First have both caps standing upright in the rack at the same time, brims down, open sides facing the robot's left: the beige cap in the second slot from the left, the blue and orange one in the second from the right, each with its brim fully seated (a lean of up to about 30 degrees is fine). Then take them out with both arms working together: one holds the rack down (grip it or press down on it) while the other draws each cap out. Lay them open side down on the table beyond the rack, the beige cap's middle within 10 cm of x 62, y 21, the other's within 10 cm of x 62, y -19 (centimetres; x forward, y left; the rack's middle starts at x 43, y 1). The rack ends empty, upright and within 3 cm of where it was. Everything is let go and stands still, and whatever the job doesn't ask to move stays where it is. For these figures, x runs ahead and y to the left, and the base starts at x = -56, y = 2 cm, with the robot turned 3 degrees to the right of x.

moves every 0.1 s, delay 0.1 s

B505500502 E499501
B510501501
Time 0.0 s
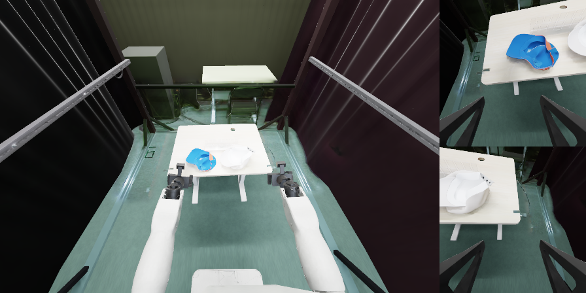C548 R586686362509561579599486500089e578655211 L443688360494563578599513497089e450655209 E500547

B515501501
B519501501
B520502501
B520502501
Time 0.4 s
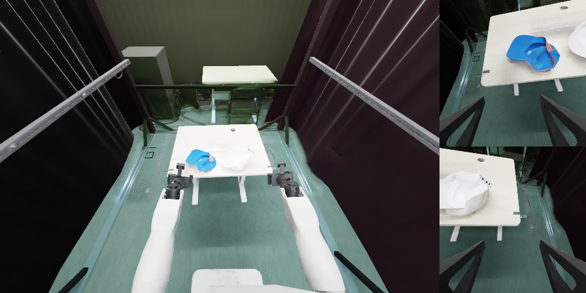C547 R586684365509561579599486499089e577653214 L444687364495563578599513496089e450653212 E500547

B520502501
B520503501
B521503501
B521503502
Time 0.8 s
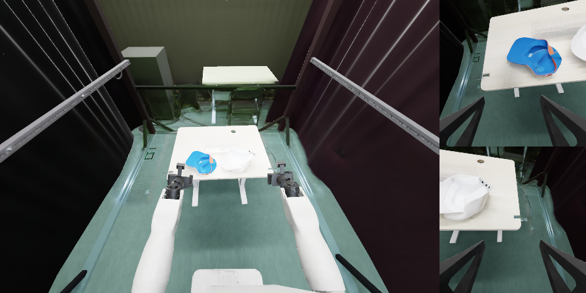C547 R588685367508561579599486501089e581654215 L445688363494563578599513498089e453654212 E500547

B521503502
B521502501
B520502501
B520502501
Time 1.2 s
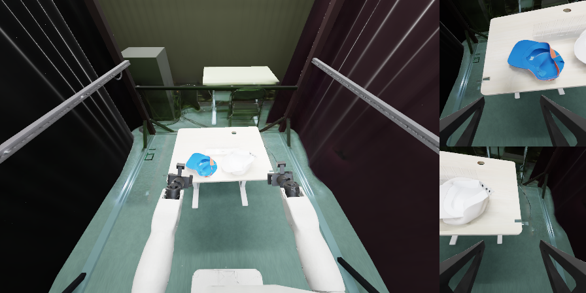C547 R587682369508561579599486501089e580651217 L444685366494563578599513498089e452651214 E500547

B520503501
B520503501
B521503502
B521503501
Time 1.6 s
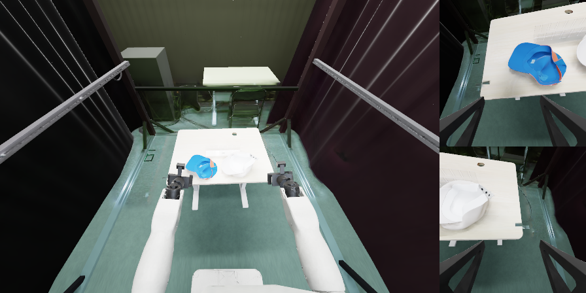C547 R587686367508561579599486501089e580655215 L444689363494563578599513498089e453655212 E500547

B521503501
B521503501
B520502501
B520502502
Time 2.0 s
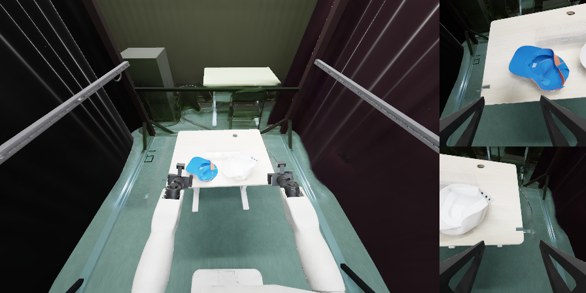C548 R584686365508561579599486501089e577655214 L441689362494563578599513498089e449655210 E500547

B520502502
B520503501
B521503501
B521503501
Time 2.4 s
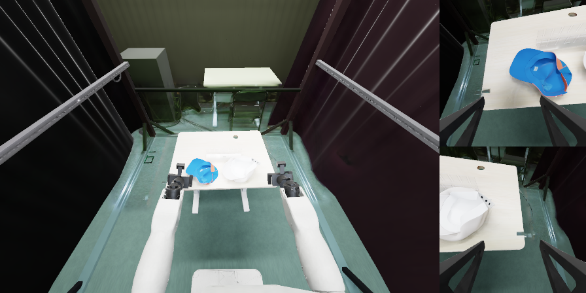C547 R587684364509561579599486500089e579653213 L444687362494563578599513497089e451653211 E500547

B521503501
B521502502
B520502502
B520502501
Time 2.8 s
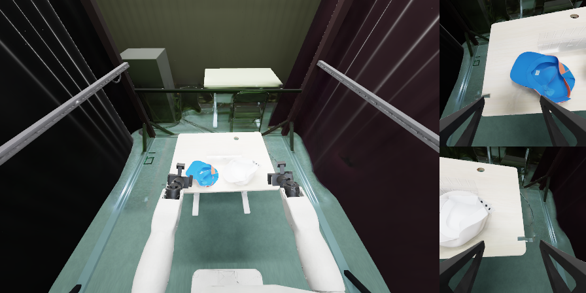C547 R583685366509561579599486500089e575654214 L441688363494563578599513497089e448654212 E500547

B520503501
B520503501
B521503501
B521503501
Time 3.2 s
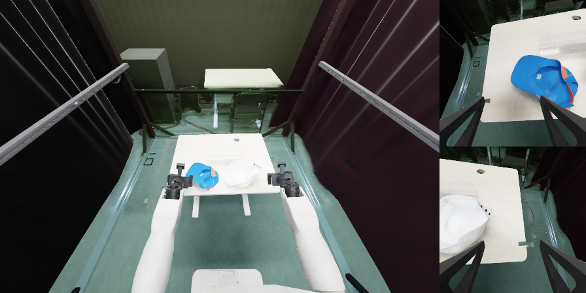C547 R585686364509561579599486500089e576655213 L442689362494563578599513497089e449655210 E500547

B521503501
B521503502
B521502502
B520502501
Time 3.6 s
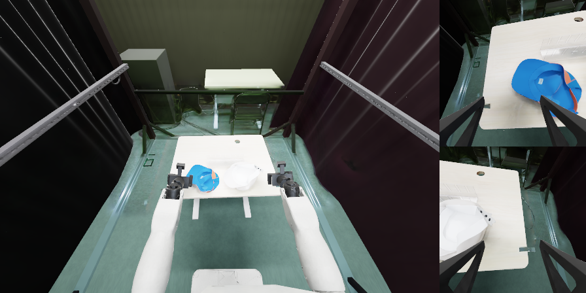C548 R587685363509561579599486500089e579654212 L444688361494563578599513497089e451654210 E500547

B520502501
B520503501
B520503501
B521503502
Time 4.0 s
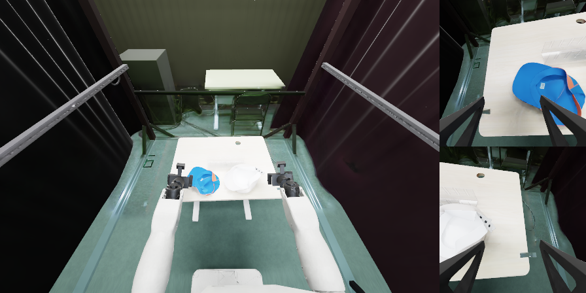C548 R588686363509561579599486500089e580655212 L445689361494563578599513497089e452655209 E500547

B521503501
B521502501
B521502501
B520502502
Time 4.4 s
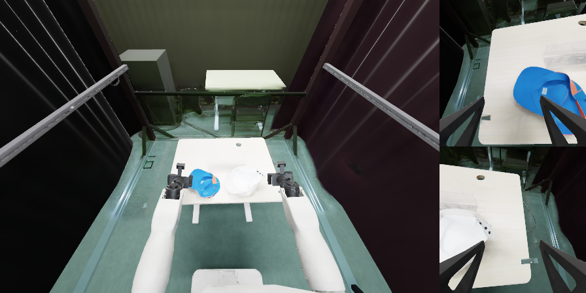C547 R586686365508561579599486501089e580655213 L443689361493563578599513498089e452655209 E500547

B520503502
B520503501
B520503501
B521503501
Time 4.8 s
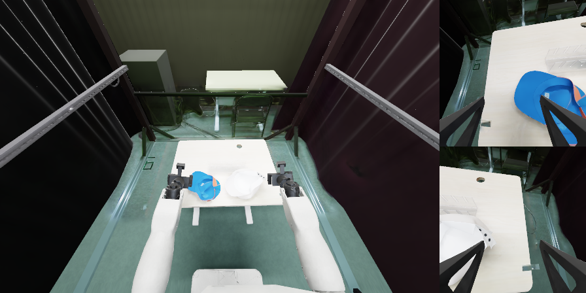C547 R586683366510561579599486499089e577652215 L444685365495563578599513496089e449652214 E500547

B521502501
B521502501
B521502502
B521503502
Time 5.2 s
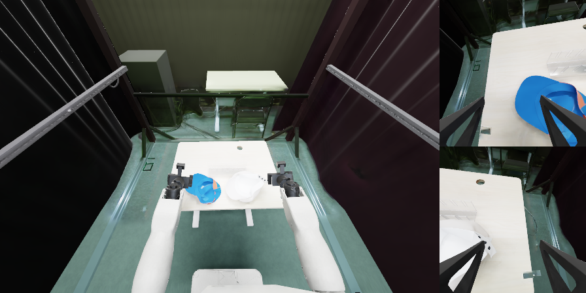C547 R584685368509561579599486499089e576654216 L442688366495563578599513496089e448654214 E500547

B520503501
B520503501
B520503501
B520503501
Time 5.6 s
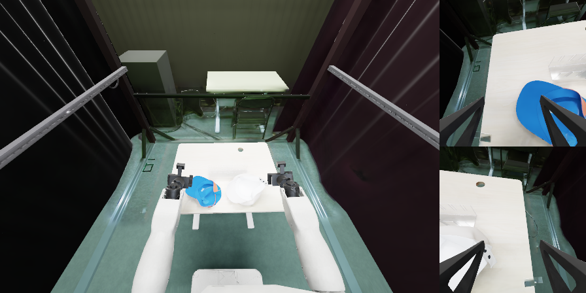C548 R588686365509561579599486500089e580655214 L445688363494563578599513497089e453655211 E500547

B521502501
B521502501
B521502502
B521503502
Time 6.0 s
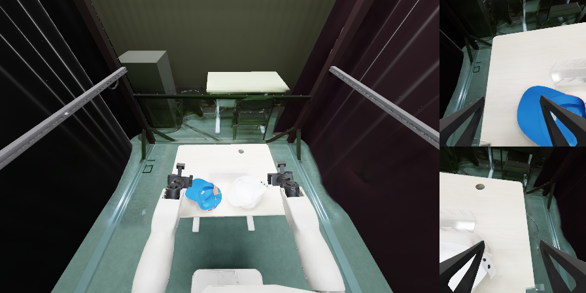C547 R584682361509561579599486499089e575651210 L441685360495563578599513496089e447651209 E500547

B521503501
B520503501
B520503501
B520502501
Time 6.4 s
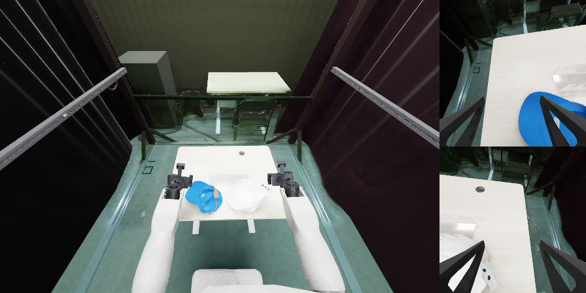C547 R588684366510561579599486499089e579653214 L446687365495563578599513496089e451653213 E500547

B521502501
B521502502
B521503502
B521503501
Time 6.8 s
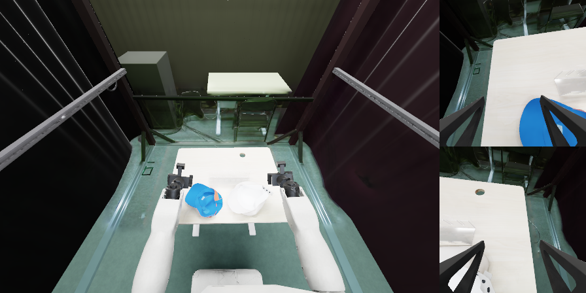C547 R587685366508561579599486500089e580654214 L444688363494563578599513497089e452654211 E500547

B520503501
B520503501
B520502501
B520502501
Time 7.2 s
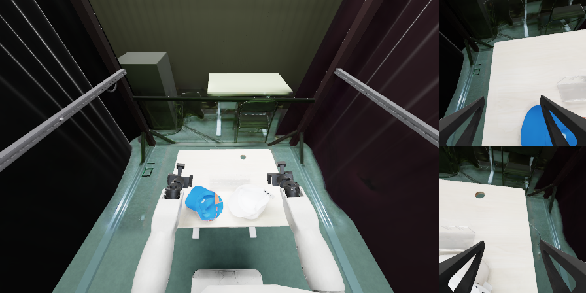C548 R586688363509561579599486500089e578657211 L443690360494563578599513497089e450657209 E500547

B521502501
B521503502
B516502501
B511502501
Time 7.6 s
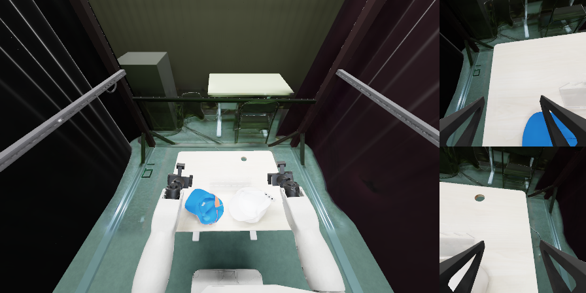C548 R586685365508561579599486501089e579654213 L443687362494563578599513498089e451654210 E500547

B506502500
hold
hold
hold
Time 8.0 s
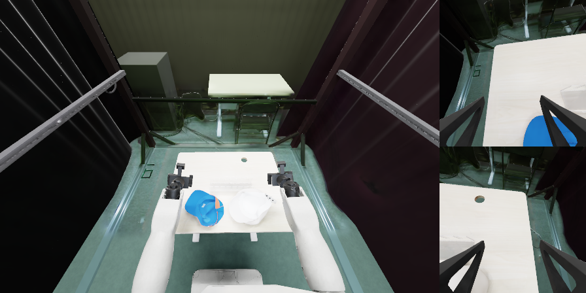C548 R586685364508561579599486501089e579654211 L443687361494563578599513498089e451654209 E500547

R502501491500499505488
R503502482500499510488
R508504464501498519482
R510508450501496525490
R512511438500496530483
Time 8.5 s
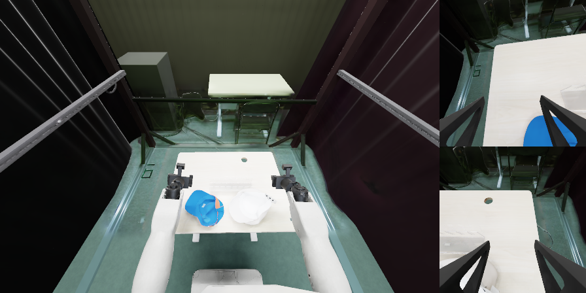C548 R587684354489559580599511505065e580653202 L443687361494563578599513498089e451654209 E500547

R513511433500496531490
R513510430501495534482
R512510428501495536489
R511514435500495533491
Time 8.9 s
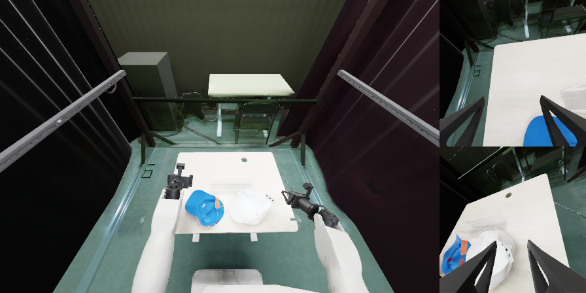C548 R592685328456543579581557514042e584649184 L443687361494563578599513498089e451654209 E500547

R511518442499496529500e517486466
R502522467499497519500e515492484
R497524488499498510500
R490523508500499504500
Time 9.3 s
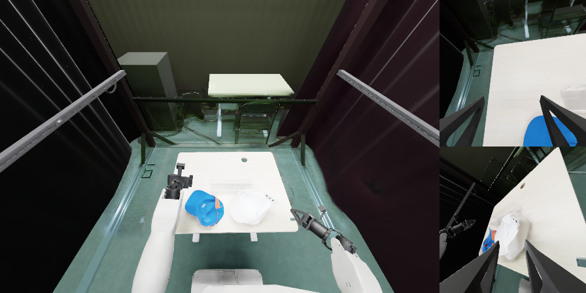C548 R595694312443530576561578515041e588646175 L443687361494563578599513498089e451654209 E500547

R486521517
R490516517
R493511512
R497505506
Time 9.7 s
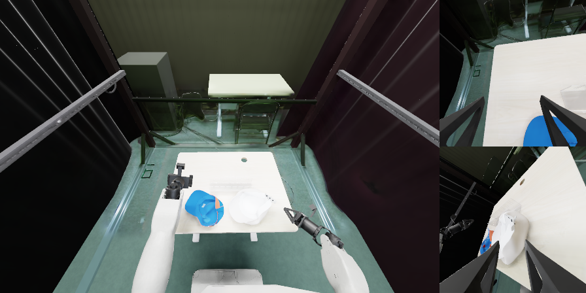C548 R590699318441528576559579517041e587648180 L443687361494563578599513498089e451654209 E500547

R500502502
hold
hold
hold
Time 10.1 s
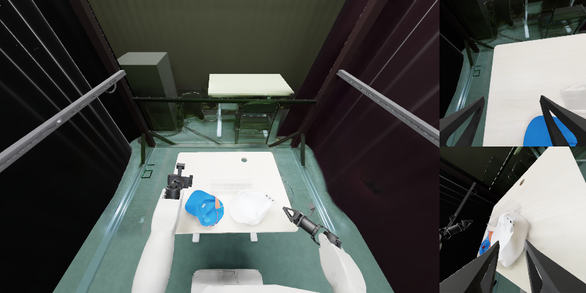C548 R590700319441528576559579517041e587649182 L443687361494563578599513498089e451654209 E500547

R495502505500500500491
R490504510500500500491
R484506518500500500493
R479506525500500501500
R481506525
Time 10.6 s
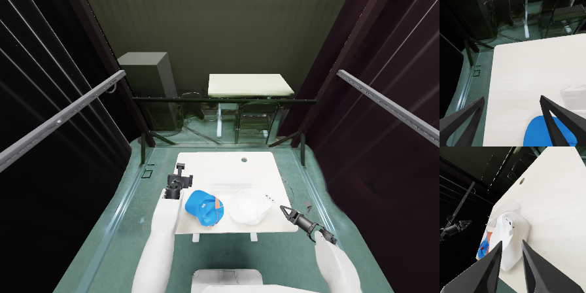C548 R586702322441528576559579516030e585650184 L443687361494563578599513498089e451654209 E500547

R484505523
R489504517
R492504513
R496502507500501500470
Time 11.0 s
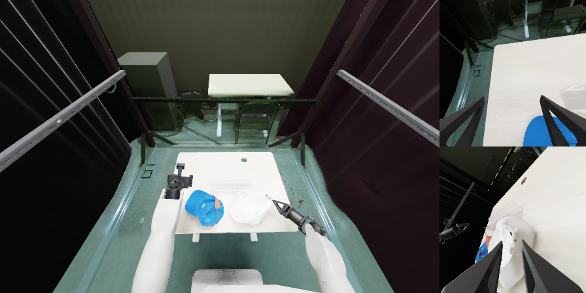C548 R580704330441527576558580516030e582652191 L443687361494563578599513498089e451654209 E500547

R498501503499501500470
R500500501500500500484
R500500500500500500493
R500500500500500500493
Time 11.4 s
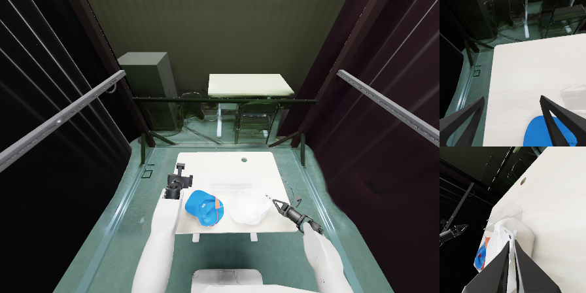C548 R579705331442528576559580516007e581652192 L443687361494563578599513498089e451654209 E500547

R499500500500500500493
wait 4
R500496497 L508499495501502502491
R500492494 L516499490502505504491
R498478491501500499493 L536498478504511508486
R495468488502501498493 L550500467505515512491
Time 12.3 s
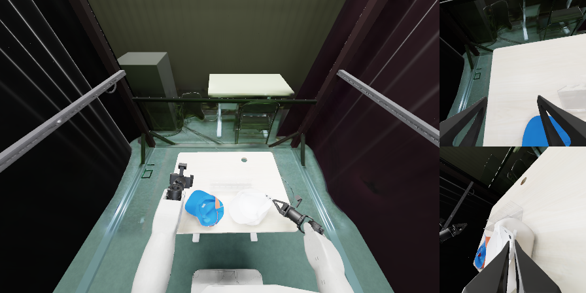C548 R579702330442530576560578515007e580651189 L450685359496559580598518492077e449653205 E500547

R490456494505502494493 L559500459506518514486
R486453499507503491493 L560499458507518515491
R480447507510503487493 L558497459508518516486
R475442513513504484493 L559497459508518516491
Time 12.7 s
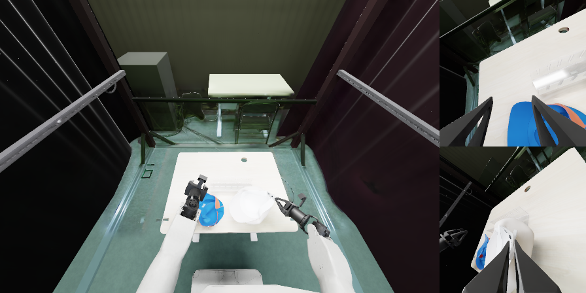C548 R576685329450531581571568518007e576650182 L476684344505551586587540471058e443651193 E500547

R470444515514505482493 L560496460507519515486
R468449515515505481493 L559496461507518515492
R463453514516505479493e491498492 L557495464507518514491
R460454514516506477493e495498494 L556496467507517514500
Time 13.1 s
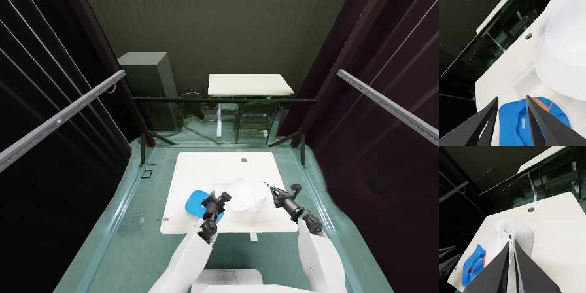C548 R564666335465526590589540523007e570649179 L502683328518545587567560455043e436649188 E500547

R461453513516506477493 L546499484506513511500
R465454514516506478493 L536500502505508508500
R467457514515505480493 L523503522503503504500
R469458514514505481493e504504514 L519503529
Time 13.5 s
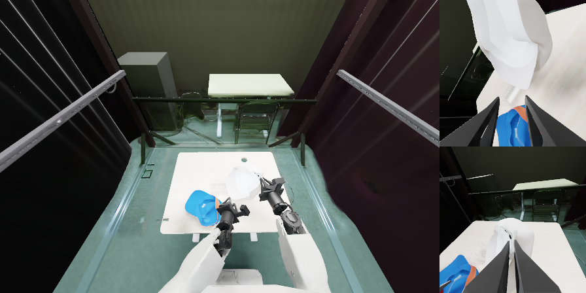C548 R550652339478518596597509521007e568649178 L517683324525543587553569450041e435649191 E500547

R478468510511503487493e508504512 L514503524
R487478507507501492493 L511502516
R501491504503502496493 L507501507
R500496502 L504501502
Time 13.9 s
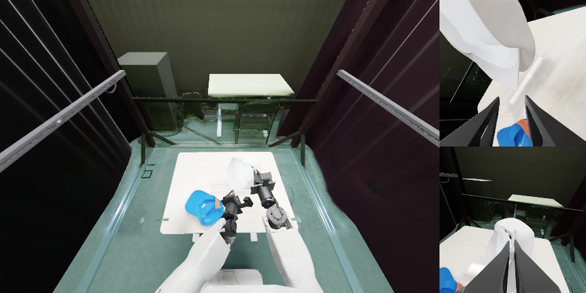C548 R543642342485509599598490516007e568650182 L521683333524542587553570452041e440652199 E500547

R498497501 L502502499
R500497501 L501502499
R500498501 L501502499
R500498500
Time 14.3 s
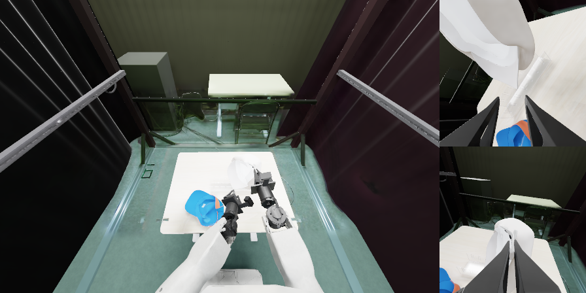C548 R542641342485509598598490516007e568650182 L522684333525542587553570451041e442652200 E500547

R500498500
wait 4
L505502505500500500493
L509505510499499500493
L516508517499499500493
L521506524500499500500
L517506526
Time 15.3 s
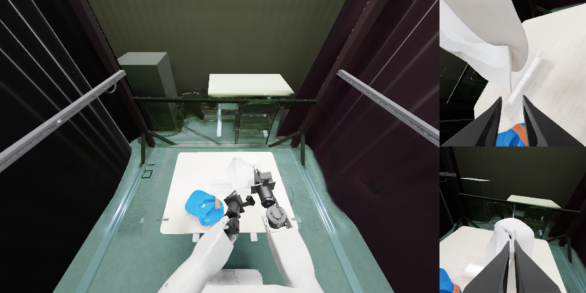C548 R542641342485509599598490516007e568650182 L525688336524544586552569450032e445653203 E500547

L511507525
L506505519
L503505515
L501501509500499500468
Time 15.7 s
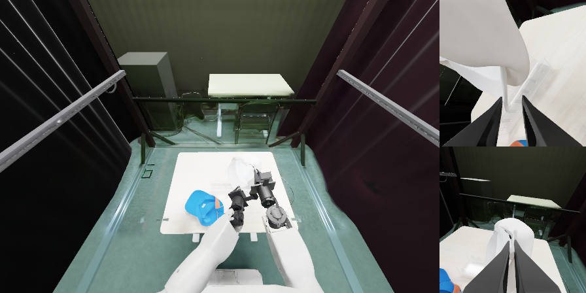C548 R542641342485509599598490516007e568650182 L530691344524544586552569450031e451654210 E500547

L500499505500499500468
L500499501500499500482
L500501500500500500495
L500501500500500500495
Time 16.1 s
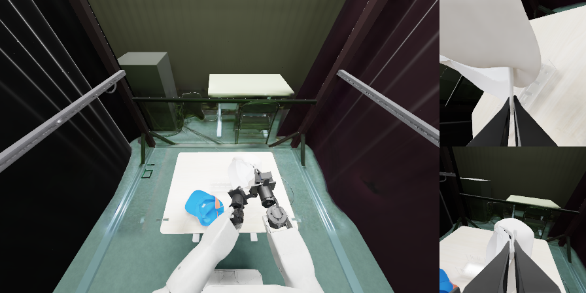C548 R543642342486509599598490515007e568650182 L530691346523544587553569451005e452654211 E500547

L500501500499500500495
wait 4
R499500500500500500514
R499500500500500500512
R499500500500500500511
R502502501 L500496502
R502502501 L500497501
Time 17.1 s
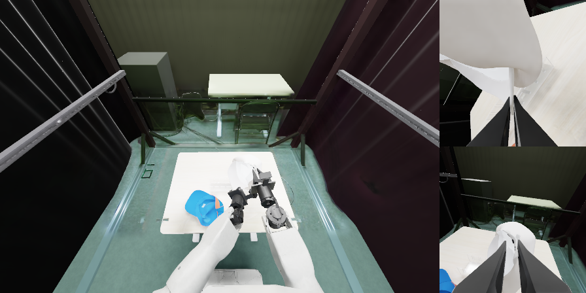C548 R542641342485508598598490516018e568650182 L529692345523546586553568449005e452654211 E500547

R502502500 L500497501
R502502500500500500509 L500498501
R502502500500500500509 L500498501
R502501493500500500510
R503501486500500500506
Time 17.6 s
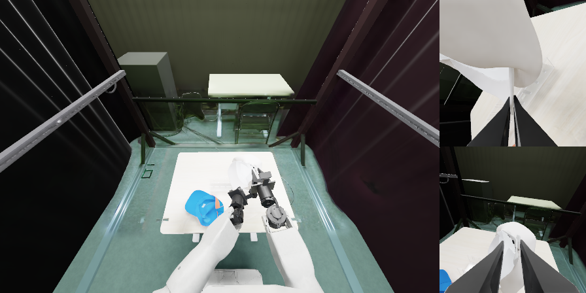C548 R541640342484508598598490516028e570650181 L529692345523545586553569450005e452654211 E500547

R512512482498493498508 L497499500500502496495
R521524482496486497505e549493487 L493499501500503492495
R531534494495483495507 L484499502498507483495
R527530502495485495505 L482503501498505488495
